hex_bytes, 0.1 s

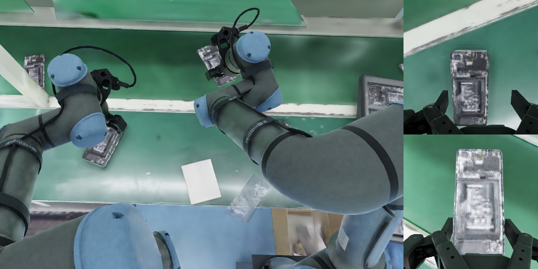R 81 886 568, -18 92 36, 90 0 44, 75. L -277 865 360, 0 100 0, 93 0 -36, 88. Camera 958, 1 93 36, 100 -1 0

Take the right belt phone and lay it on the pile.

83979180583A8137689C5800800800800800800001
